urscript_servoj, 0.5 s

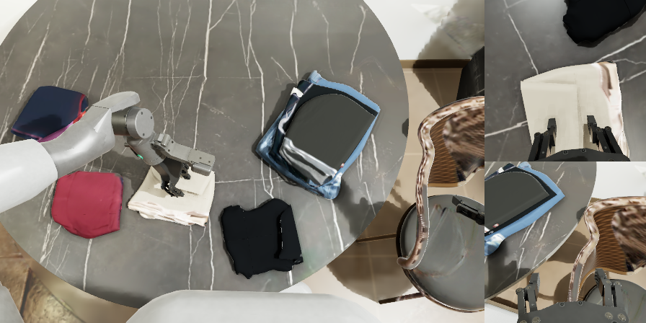R joints -27 28 46 -109 6 37 63, 356 -446 187, 75 29 -60, 35 -94 -1, 72. L joints -79 44 110 -80 -27 15 -60, 395 184 44, -17 -29 -94, -97 21 11, 43. Camera 124 21 880, 38 2 -93, 5 -100 0
servoj([-0.4743, 0.4921, 0.8018, -1.8973, 0.1068, 0.6423, 1.0999]) # right
rq_move(0) # right
servoj([-1.3806, 0.7678, 1.9230, -1.4001, -0.4735, 0.2664, -1.0451]) # left
rq_move(104) # left

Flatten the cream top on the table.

servoj([-1.3702, 0.7636, 1.9248, -1.3929, -0.4722, 0.2610, -1.0345]) # left
rq_move(183) # left
